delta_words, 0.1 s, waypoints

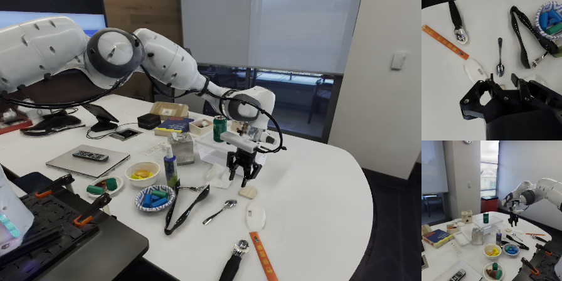R 90 510 708, -27 94 -21, -70 -4 71, 54. Camera 614, -1 43 90, 100 2 0

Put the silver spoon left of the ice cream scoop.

R right 4 down 11 near 4 tipnear 1 close 1
